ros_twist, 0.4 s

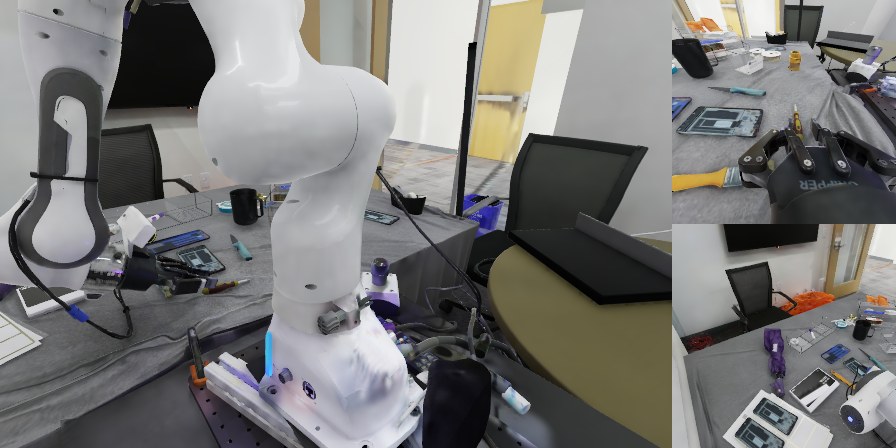R 348 39 43, -1 -88 -47, -100 0 1, 36. Camera -315 224 433, 72 -58 -38, -63 -78 0

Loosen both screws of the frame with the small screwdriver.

twist: {linear: {x: -0.001, y: -0.016, z: -0.029}, angular: {x: 0.00, y: 0.00, z: 0.00}}
gripper: {position: 0.036}
